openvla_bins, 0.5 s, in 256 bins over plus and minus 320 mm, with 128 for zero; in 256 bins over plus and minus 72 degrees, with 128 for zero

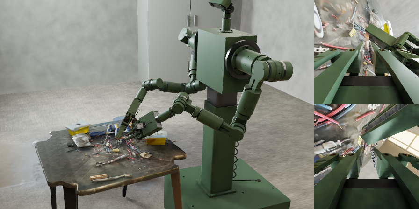R -197 160 1867, -40 77 -49, 23 -43 -87, 19. L -152 164 1868, -73 43 54, -24 -89 39, 12. Camera 860, 0 -94 -34

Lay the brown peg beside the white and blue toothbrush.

128 128 128 128 128 128 37 128 128 128 128 128 128 3
